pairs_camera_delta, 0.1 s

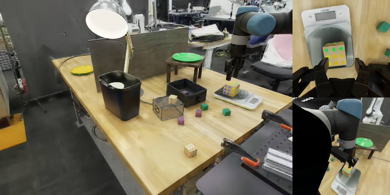R 419 -105 869, 2 88 48, -80 30 -51, 54. Camera 466, -2 -87 -48

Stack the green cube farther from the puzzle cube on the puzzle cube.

position x=-2 y=-2 z=-3 rotation rx=+0.0 ry=+0.4 rz=+0.2
